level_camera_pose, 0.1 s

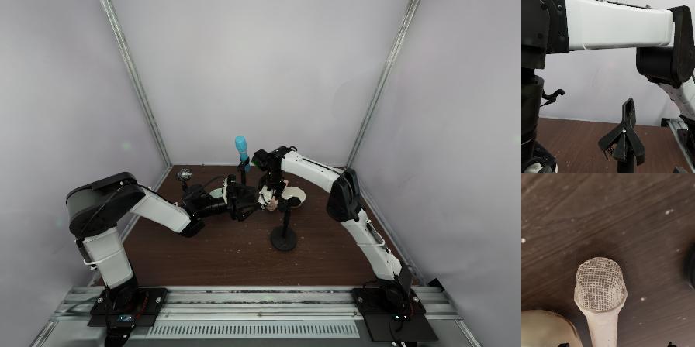R 56 568 567, -2 97 23, -89 -12 45, 58. L -9 430 416, 97 -19 13, 13 -2 -99, 73. Camera 670, 1 62 79, 100 -2 0
R514642392498597523411488545058 L498608354597481513513498401073

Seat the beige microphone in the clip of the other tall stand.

R517647391505598520411495545058 L498607354597481513513498401074
